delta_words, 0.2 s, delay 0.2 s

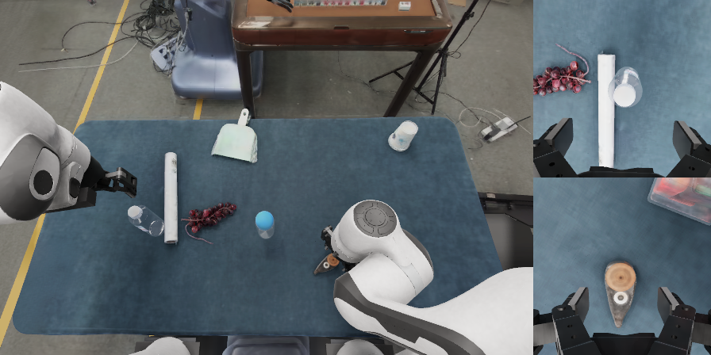R 167 793 134, 0 100 -2, 58 -2 -82, 60. L -363 583 233, 0 100 0, -99 0 -15, 85. Camera 870, -3 90 43, 100 3 0

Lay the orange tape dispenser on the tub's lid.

R left 1 down 16 tipaway 0 open 1 L tipaway 0
